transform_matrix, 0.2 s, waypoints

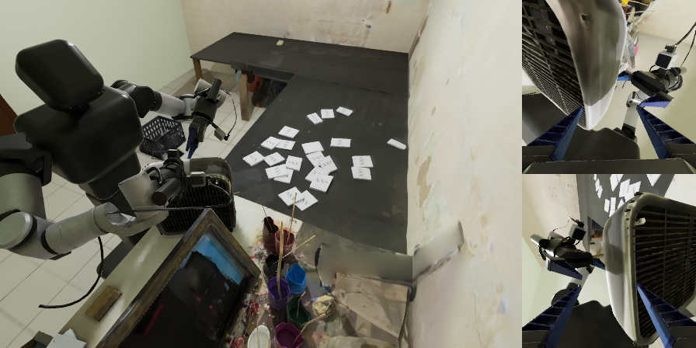R 335 53 392, -31 84 -46, 16 -43 -89, 103. L 296 130 387, 20 -87 -44, 43 -33 84, 103. Camera 845 -381 969, -31 64 -70, 90 43 -1
right matrix: 0.938 0.164 -0.306 0.335 0.347 -0.426 0.836 0.053 0.006 -0.890 -0.456 0.392; gripper: 0.103
left matrix: 0.881 0.428 0.202 0.296 0.360 -0.328 -0.873 0.130 -0.308 0.842 -0.443 0.387; gripper: 0.103

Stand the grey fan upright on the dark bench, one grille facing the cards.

right matrix: 0.934 0.165 -0.315 0.332 0.356 -0.415 0.837 0.058 0.008 -0.894 -0.447 0.395
left matrix: 0.918 0.364 0.159 0.288 0.298 -0.366 -0.882 0.134 -0.263 0.857 -0.444 0.388
